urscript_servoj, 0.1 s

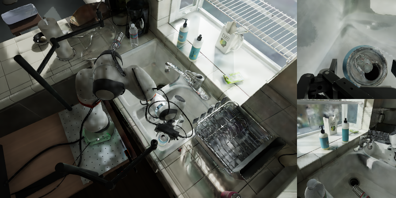R joints -10 12 -20 -140 -31 134 -39, 312 -284 -103, -42 -28 -87, -56 83 0, 88. Camera 86 -480 1013, 23 41 -88, 87 -50 0
servoj([-0.1798, 0.2113, -0.3490, -2.4481, -0.5377, 2.3444, -0.6873])
rq_move(0)

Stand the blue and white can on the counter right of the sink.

servoj([-0.1785, 0.2226, -0.3474, -2.4398, -0.5363, 2.3427, -0.6853])
rq_move(7)
